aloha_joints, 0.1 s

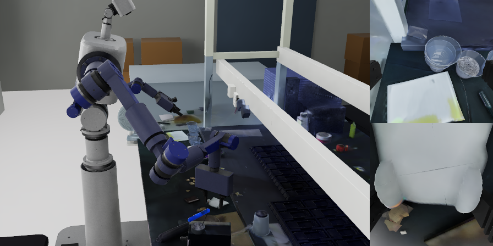R joints -41 48 36 -98 54 90 -6, 423 -354 3, 0 0 -100, 77 -64 0, 61. L joints 95 88 -75 -129 14 61 -15, 378 424 131, 78 -1 -62, 0 -100 2, 82. Camera 122 -1766 869, 12 93 -34, 99 -13 0
[1.665, 1.534, -1.308, -2.248, 0.244, 1.073, -0.262, 1.00, -0.715, 0.833, 0.622, -1.716, 0.940, 1.575, -0.103, 0.74]

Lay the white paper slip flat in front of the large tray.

[1.665, 1.534, -1.308, -2.248, 0.244, 1.073, -0.262, 0.99, -0.654, 0.803, 0.651, -1.795, 1.006, 1.664, -0.063, 0.64]
